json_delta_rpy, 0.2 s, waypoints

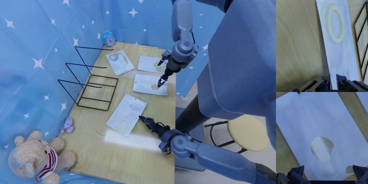R 209 -172 76, 16 -8 -98, -46 -89 0, 88. L 316 69 22, 75 -49 -45, 38 -24 89, 13. Camera 289 319 764, 8 -49 -87, -99 -16 0

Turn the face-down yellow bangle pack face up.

{"right": {"grip": 1.00}, "left": {"position": {"x": -19.3, "y": 11.2, "z": 14.8}, "rotation": {"roll": 0.2, "pitch": -0.1, "yaw": -0.5}}}
